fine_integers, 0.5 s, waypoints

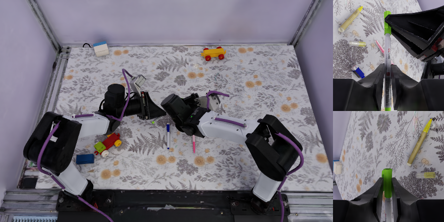R 353 -37 121, 84 -14 -52, -52 -47 -72, 14. L 311 39 119, 37 -89 -28, -52 -44 73, 9. Camera -180 -15 978, 50 4 -87, 2 -100 -3
35316,-3660,12066,-20436,13324,-12591,1365,31061,3902,11948,19003,-2971,7547,910

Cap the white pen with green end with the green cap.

34693,-2711,12030,-20447,13236,-12356,0,31487,3955,12347,18913,-2973,7862,0
